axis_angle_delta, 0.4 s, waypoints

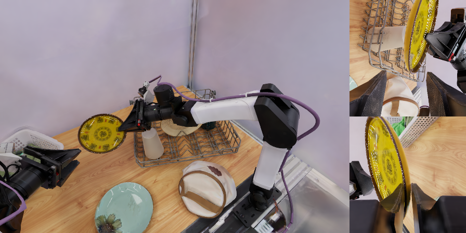R 410 -6 232, 60 75 -26, 17 -44 -88, 7. L 363 162 250, 67 -70 -25, -7 -39 92, 46. Camera -47 89 684, 60 -41 -68, -57 -82 0

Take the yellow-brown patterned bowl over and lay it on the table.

right gripper: 0.0
left position: 3.8 -4.7 -2.0; rotation: 0.92 0.30 0.24 4.0; gripper: 4.2
